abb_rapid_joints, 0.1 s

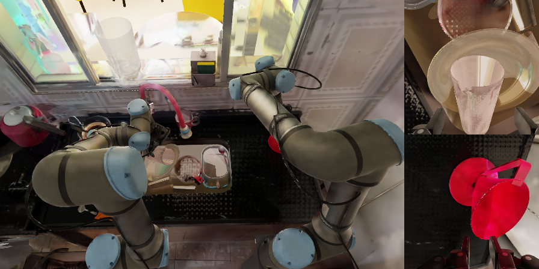R joints -75 -108 -91 -98 77 13, 507 -371 280, -35 -34 -87, 14 -94 31, 29. L joints -85 -103 -121 -48 86 123, 479 197 158, -5 -9 -99, -89 46 0, 88. Camera -115 -31 1179, 55 1 -84, -2 -100 -2
T_ROB_R: MoveAbsJ [-74.9,-107.8,-91.1,-98.1,77.3,13.3], vmax, fine, tool0;
T_ROB_R: g_MoveTo 28.5;
T_ROB_L: MoveAbsJ [-84.5,-102.6,-120.9,-48.3,85.8,123.0], vmax, fine, tool0;
T_ROB_L: g_MoveTo 87.6;

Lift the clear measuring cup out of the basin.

T_ROB_R: g_MoveTo 28.0;
T_ROB_L: MoveAbsJ [-84.4,-103.1,-120.8,-47.9,85.9,123.1], vmax, fine, tool0;
